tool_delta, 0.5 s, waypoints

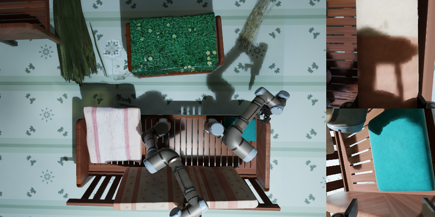R 765 1632 -128, -15 76 -63, 19 65 74, 87. L 104 1345 -715, 0 100 10, 1 10 -100, 69. Camera 1898, -4 100 -2, 100 4 0

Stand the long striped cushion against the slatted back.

R500500500500500500501 L548522536505500500461
